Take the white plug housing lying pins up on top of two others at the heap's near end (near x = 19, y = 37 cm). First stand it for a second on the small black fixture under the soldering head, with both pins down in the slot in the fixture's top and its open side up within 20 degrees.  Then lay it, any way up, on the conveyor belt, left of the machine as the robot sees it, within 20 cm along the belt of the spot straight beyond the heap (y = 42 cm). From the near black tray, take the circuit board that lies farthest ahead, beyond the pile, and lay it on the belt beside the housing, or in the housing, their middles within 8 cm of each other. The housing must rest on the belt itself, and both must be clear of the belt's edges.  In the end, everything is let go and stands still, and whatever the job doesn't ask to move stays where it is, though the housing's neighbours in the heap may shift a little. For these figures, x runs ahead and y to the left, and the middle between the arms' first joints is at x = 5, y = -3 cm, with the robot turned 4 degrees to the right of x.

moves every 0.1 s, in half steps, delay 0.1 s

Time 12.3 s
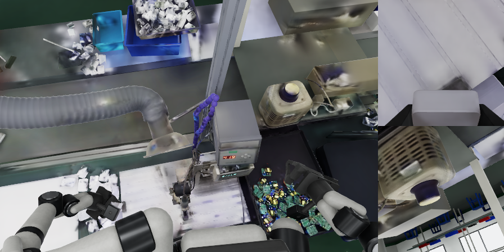C563 R582674307496564577411463526089e599685200 L432742289551586497462519410037e419635241

L518502523485482467490
L518502523487482467490
L519502521487480469490
L518504523487480469490
L518502523487482467490
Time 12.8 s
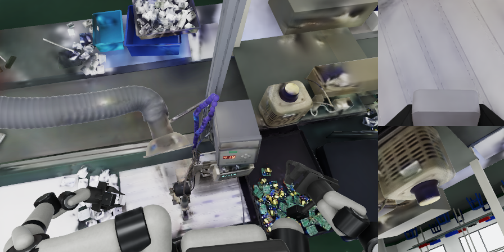C563 R582674307496564577411463526089e599685200 L436742296573568500484517403037e416646248

L518506523487482467490
L518512523487482467490
L517516521489484470490
L515518517490486474490
L514516513491488480490
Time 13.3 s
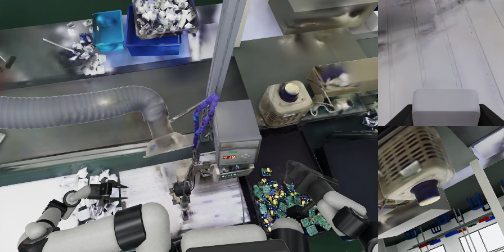C563 R582674307496564577411463526089e599685200 L440744302589546507504508400037e415658253

L507508507496494489490
L503506507497496491490
L503508509495494491490
L507510507494492489490
L507512507494492487490
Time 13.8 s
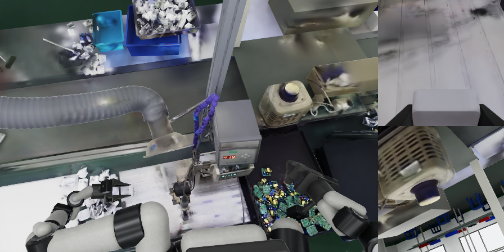C563 R582674307496564577411463526089e599685200 L442746305592536512511504401037e415664254

L505510509494492487490
L503508505495496491490
L502504500
hold
hold
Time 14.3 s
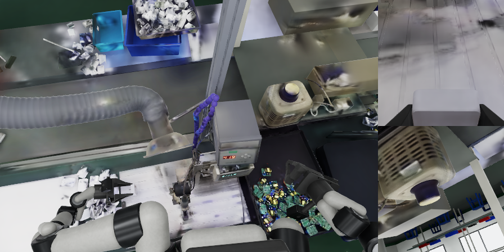C563 R582674307496564577411463526089e599685200 L443747306594530514515500401037e416668255

hold
L498506500
L498512500
L502512498
L504512499
L502514498
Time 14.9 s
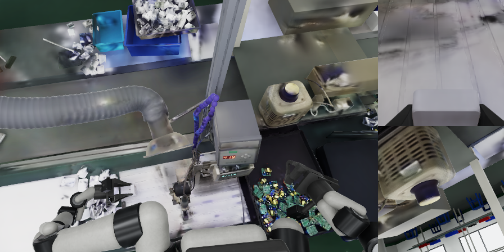C563 R582674307496564577411463526089e599685200 L442749307594530515516499401037e416670255

L502514498
L503514496
L502514498
L503512496
L505514497
